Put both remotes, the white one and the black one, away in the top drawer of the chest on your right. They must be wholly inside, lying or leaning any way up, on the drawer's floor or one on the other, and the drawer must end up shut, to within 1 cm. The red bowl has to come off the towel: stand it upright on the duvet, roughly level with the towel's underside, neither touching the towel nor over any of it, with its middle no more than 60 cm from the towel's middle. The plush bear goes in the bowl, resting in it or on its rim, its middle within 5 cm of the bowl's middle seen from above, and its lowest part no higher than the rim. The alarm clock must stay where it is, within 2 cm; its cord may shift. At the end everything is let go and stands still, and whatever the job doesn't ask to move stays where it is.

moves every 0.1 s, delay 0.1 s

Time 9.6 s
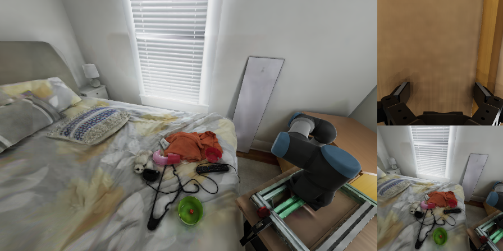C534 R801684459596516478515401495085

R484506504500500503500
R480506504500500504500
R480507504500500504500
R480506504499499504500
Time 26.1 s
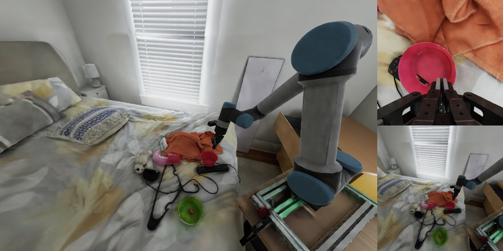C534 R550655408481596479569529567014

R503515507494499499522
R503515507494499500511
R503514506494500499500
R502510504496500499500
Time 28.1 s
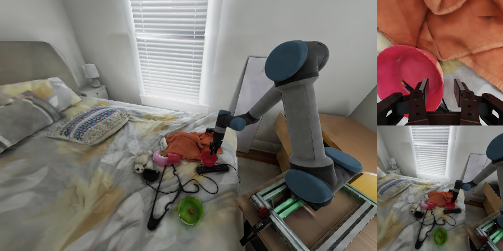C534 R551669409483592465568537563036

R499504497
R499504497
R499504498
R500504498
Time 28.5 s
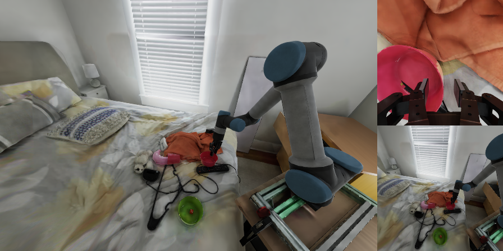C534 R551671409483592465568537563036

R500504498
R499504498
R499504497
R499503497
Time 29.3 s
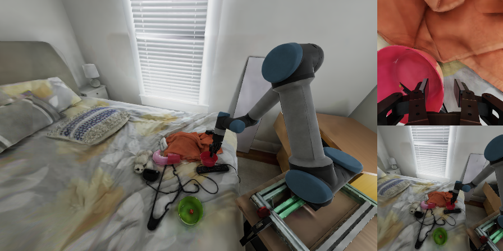C534 R550673408483592465568537563036

R500501499500500499464
R500501499500500500466
R500501499499500500480
R500501499499500500494
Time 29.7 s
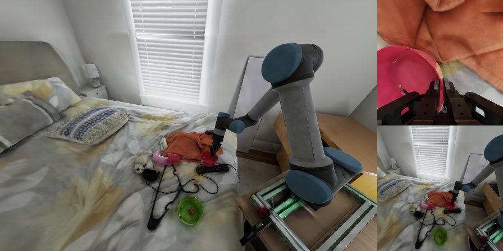C534 R550673408483592465568537563004

hold
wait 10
R500497500501500500497
R500495500
R499491500504500500497
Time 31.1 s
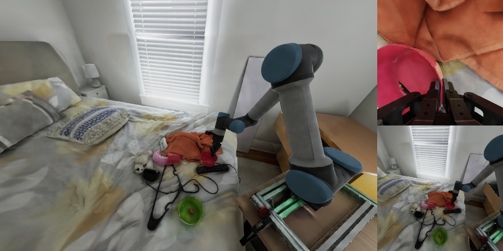C534 R550672408483592465568536563003

R499488500506501500497
R498485500509501500497
R498485500509500501497
R497486500510500501497
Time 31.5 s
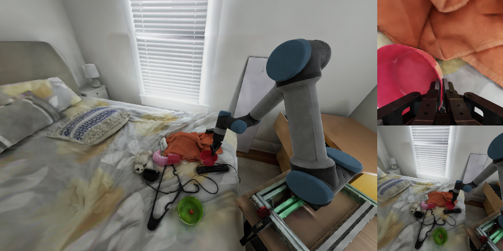C534 R550668407483595473569531566003

R497487500510500501497
R498491500507500500497
R499494500503500500497
R500497500
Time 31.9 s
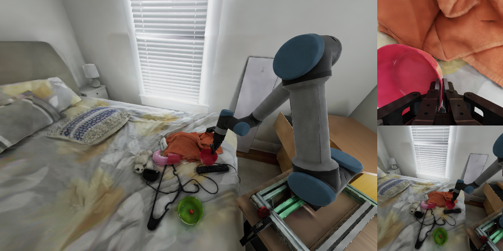C534 R550665407483597481568525568003

R499497500
R499498501
R499498501
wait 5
R493500500500496500497
R476501500500486500497
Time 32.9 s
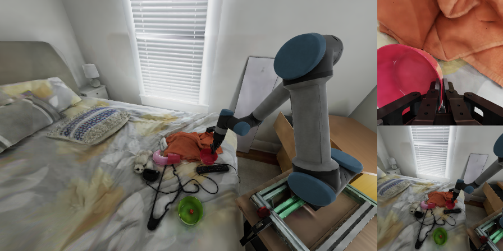C534 R549665407483597482568525569003

R452502497500472499497
R431503490499460499497
R418503479498453499497
R414501470497452500497
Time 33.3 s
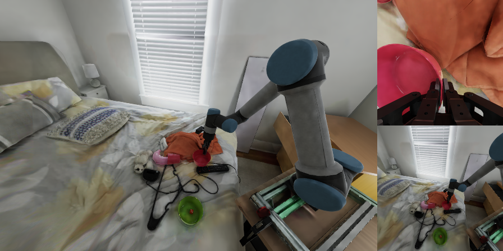C534 R527665404493597475533526591003

R420500462497455500497
R436499463497462499497
R460500472498475499497
R483501487499488499497
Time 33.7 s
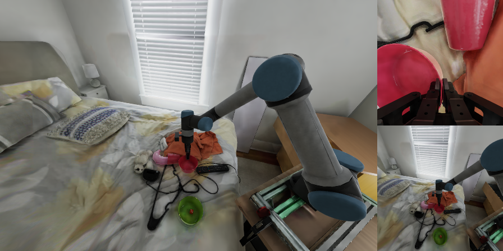C534 R504664392505596472489529595003

R497503496
R500503499
R500503499
R500503500
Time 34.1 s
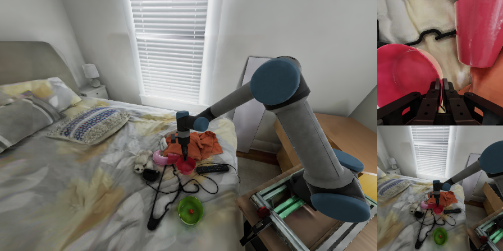C534 R501664390507596472484529594003

R501503500
hold
hold
hold
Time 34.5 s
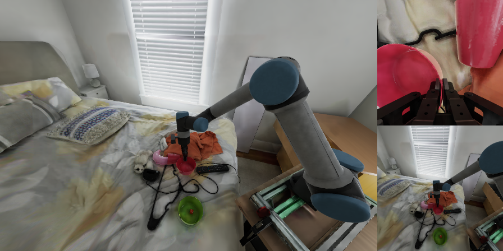C534 R502664390508596472483529594003

R500506500
R500512500
R500516500
R500515500
R500511500
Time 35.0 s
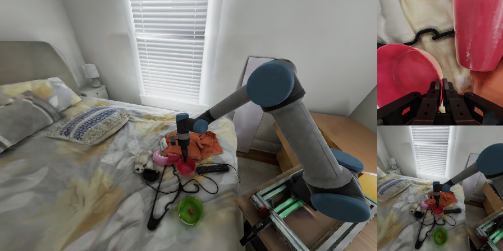C534 R501669390508596472483529594003

R500508500
R500505500
R500504500
R500502500500500500525
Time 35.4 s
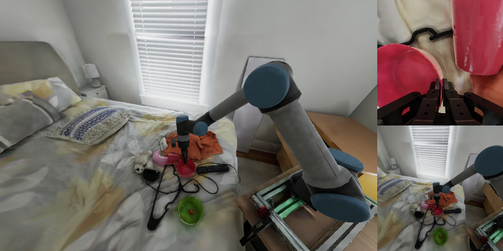C534 R502671390508596471484529594003

R500501500500500500525
R500501500500500500525
R500500500500500500513
hold
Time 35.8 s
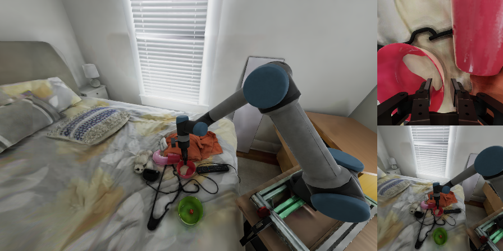C534 R502672390508596471484530594028

hold
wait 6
R499482503
R499464505
R499447505500500501540
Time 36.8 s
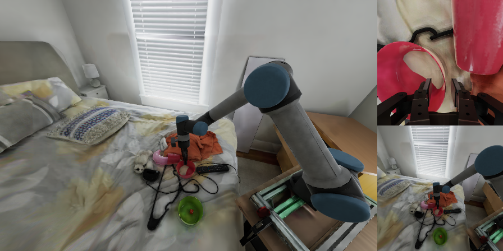C534 R501666391508595471484530594028

R499443503500500501540
R499462502500501501540
R499482502500501500529
R500499501500500500517
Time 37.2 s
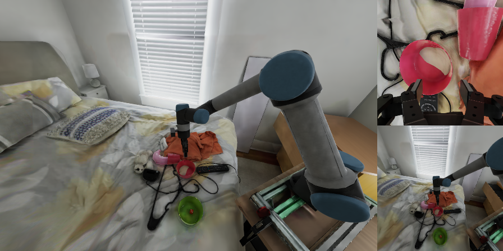C534 R501653391507595471484530594064

R500499500500500500506
hold
hold
hold
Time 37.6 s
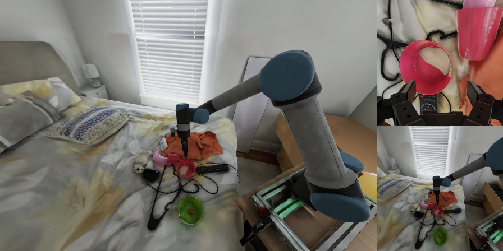C534 R501652392507595471484530594070

hold
R503501500501500500500
R512506500503500501500
R525512500505500502500
R538517499507500502500
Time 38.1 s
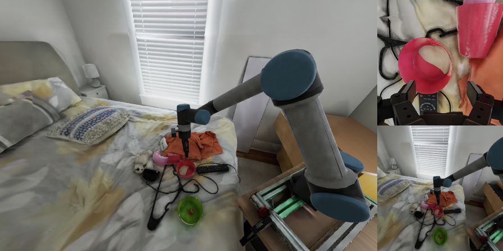C534 R504654391507596473484528595070

R547518497509500502500
R555518494511501503500
R560516491512501503500
R561513488512501503500
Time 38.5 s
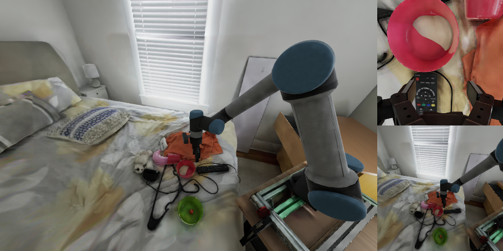C534 R524661389503599486484514598070

R557509487511501502500
R551505486509501502500
R541502488507501501500
R526501492504501501500
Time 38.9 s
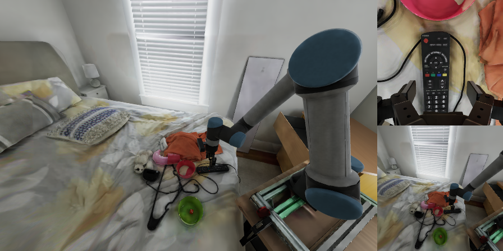C534 R543664384500600498484502599070

R511500497
R503500500
hold
hold
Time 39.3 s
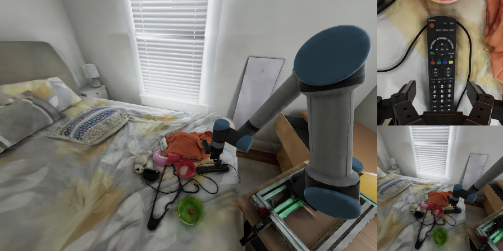C534 R546664383500600499485501599070

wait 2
R500506501501499500500
R501512501
R502517501
R502517500
R502516500499499499500
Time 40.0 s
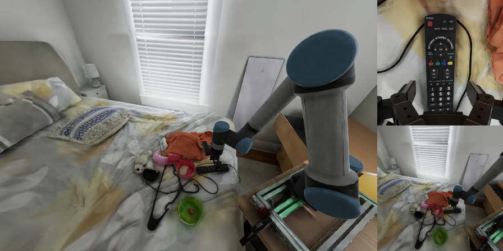C534 R546669384499600501484499599070

R502516499
R501517499
R501518499
R500518500
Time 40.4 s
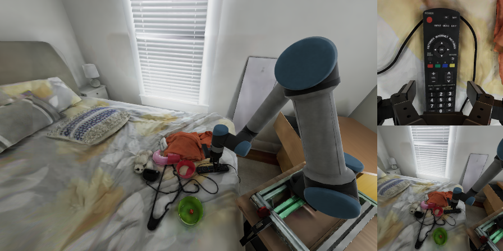C534 R547674384500600500483500599070

R500518500
R500516500
R500510499500500500460
R500505500500500500460
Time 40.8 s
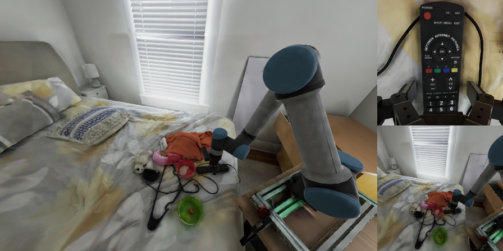C534 R547679384500600500483500599068

R500502500500500500460
R500502499500500500460
R500500500
R500500500
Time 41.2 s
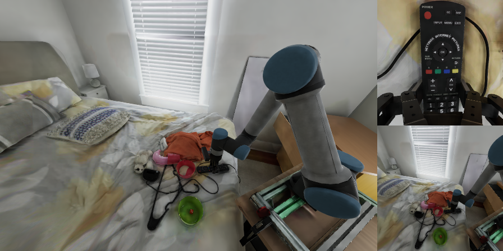C534 R547679384500600500483500599046

R500497500
R500500500500500500514
hold
R502494499
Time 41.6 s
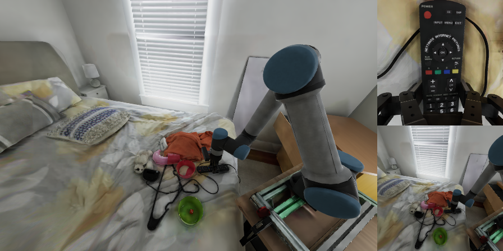C534 R547678384500600500483500599051

R504489498500500500495
R508473497500500500487
R511462496500500500488
R516449499
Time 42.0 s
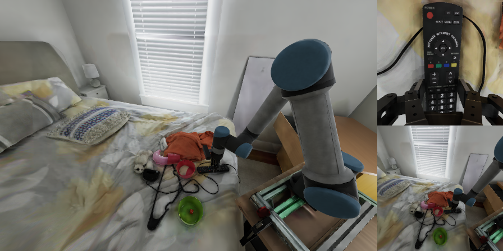C534 R549672383500600500483500599047

R518445503
R513463504
R506485501
R501501499
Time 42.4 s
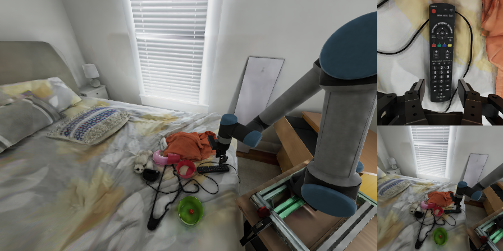C534 R554656384500600500483500599047

hold
hold
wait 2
R498506499500500500524
R495512499500500500524
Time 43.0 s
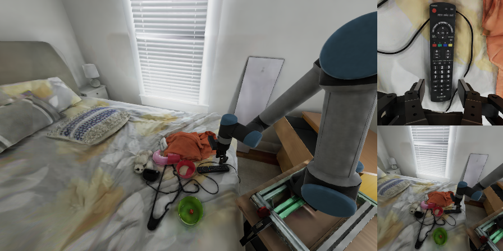C534 R554657384500600500483500599048

R493516499500500500522
R493516500500500500510
R493515500
R493515500
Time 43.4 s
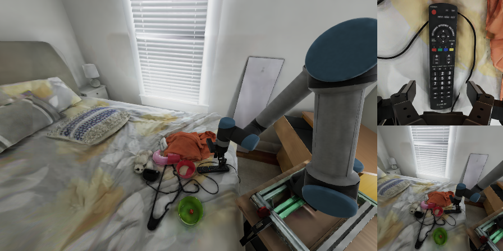C534 R552662384500600500483500599071

R492515500
R494513500
R495513500
R496514500
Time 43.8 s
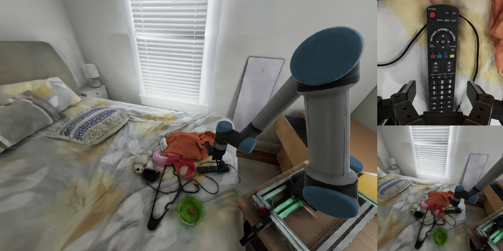C534 R550667383500600500483500599071

R495516500
R495516500
R495516500
R495516500
